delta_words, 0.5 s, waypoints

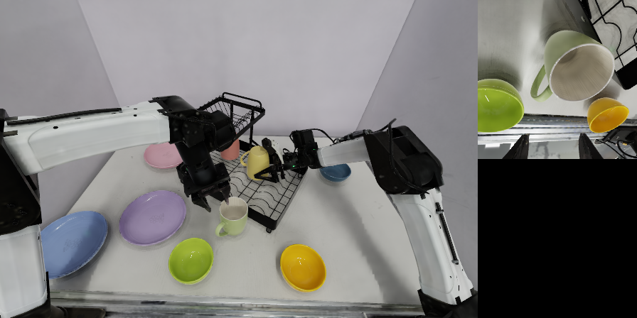R 76 516 546, -94 33 5, -6 -3 -100, 81. L -49 425 320, 26 96 -10, 93 -22 30, 44. Camera 591, 1 66 76, 100 -1 0

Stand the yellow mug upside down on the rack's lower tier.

R left 68 up 7 near 3 tipaway 1 ccw 2 tipleft 2 close 41 L left 3 down 26 away 16 tipaway 5 cw 6 tipleft 11 close 1
